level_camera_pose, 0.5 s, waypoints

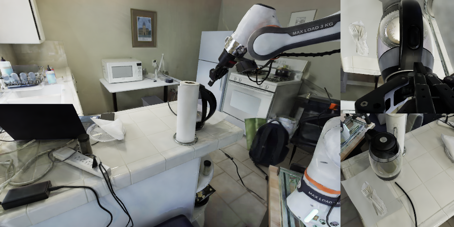R 201 198 774, -35 88 33, -73 -2 -69, 0. Camera 468, 1 42 91, 100 -3 0
R550549443465588533427498431000

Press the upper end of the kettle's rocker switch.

R552560443466587536427500432000
